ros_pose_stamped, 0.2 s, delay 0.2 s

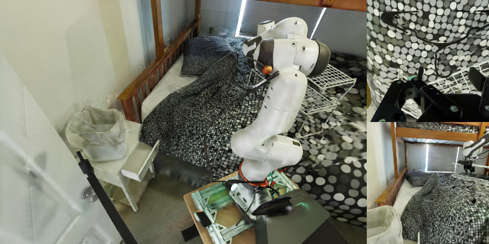R 451 -408 270, -16 -22 -96, 84 -54 -1, 78. Camera -297 464 970, 64 -27 -72, -39 -92 0
pose: {position: {x: 0.4514, y: -0.4076, z: 0.2702}, orientation: {x: 0.869, y: 0.475, z: -0.124, w: 0.061}}
gripper: {position: 0.0776}

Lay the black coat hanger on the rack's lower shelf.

pose: {position: {x: 0.4258, y: -0.4415, z: 0.2061}, orientation: {x: 0.871, y: 0.484, z: -0.071, w: 0.041}}
gripper: {position: 0.0480}
